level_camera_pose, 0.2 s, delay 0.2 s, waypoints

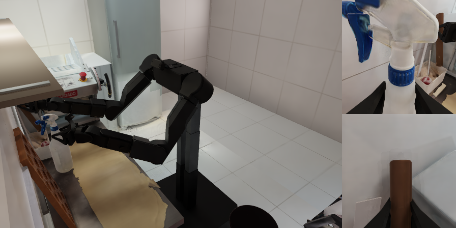R -802 583 1177, -98 -6 -20, -20 1 98, 25. L -534 629 962, -99 7 9, 9 0 100, 40. Camera 867, 0 48 88, 100 0 0
R299646544402494480480501598025 L367657491401507509509500600040

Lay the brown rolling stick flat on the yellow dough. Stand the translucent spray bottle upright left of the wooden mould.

R300646544402494480480500598013 L366657490401506509509499600030
